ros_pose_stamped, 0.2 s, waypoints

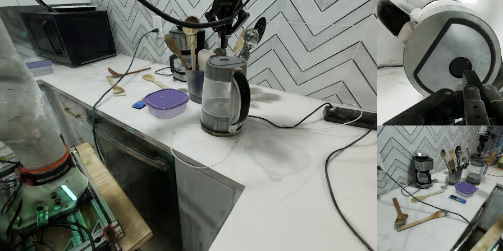R -216 -529 282, -1 0 -100, 98 20 -1, 0. Camera -599 -59 403, 63 -53 -57, -66 -75 -2
pose: {position: {x: -0.2155, y: -0.5286, z: 0.2817}, orientation: {x: -0.634, y: -0.773, z: 0.003, w: 0.001}}
gripper: {position: 0.0000}

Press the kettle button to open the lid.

pose: {position: {x: -0.2184, y: -0.5258, z: 0.2686}, orientation: {x: -0.633, y: -0.774, z: 0.001, w: -0.002}}
